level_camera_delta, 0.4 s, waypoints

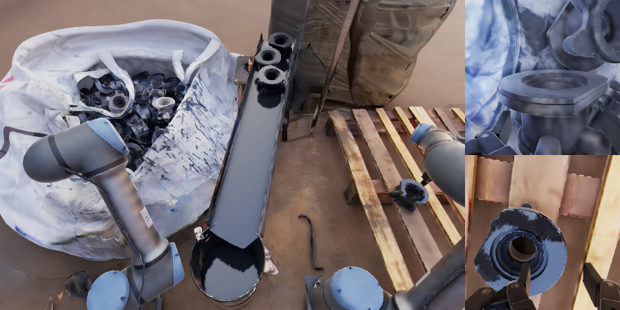R 821 877 550, -3 100 -2, 98 3 19, 54. L -489 1055 658, 26 94 -21, 64 -33 -69, 88. Camera 1148, -2 78 63, 100 2 0

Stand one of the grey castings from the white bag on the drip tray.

R500500500500500500501 L513541490500500500500
